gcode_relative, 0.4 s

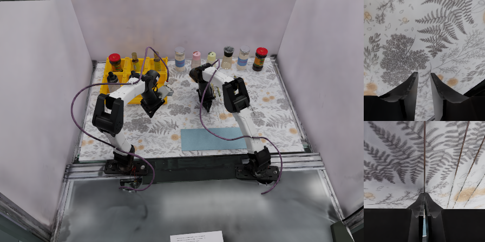R 360 -80 19, 1 -17 -99, 14 -98 17, 1. L 245 208 104, 17 -19 -97, -76 -65 -1, 18. Camera -593 17 1155, 61 3 -79, 4 -100 0

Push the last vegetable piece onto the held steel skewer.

T1 G91 G1 X0.3 Y0.0 Z0.0 A0.1 B-0.1 C0.0 S0.0
T2 G91 G1 X0.0 Y0.0 Z0.0 A0.0 B0.0 C0.0 S19.3
